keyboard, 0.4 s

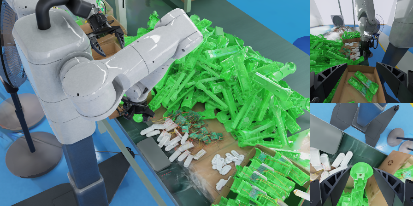R -65 1069 972, -2 97 22, -85 -13 50, 53. L -170 880 1161, 48 43 -77, -85 0 -53, 88. Camera 1141, 0 71 70, 100 0 0

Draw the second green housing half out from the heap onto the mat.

R> a3 r3 s6 k1 x41
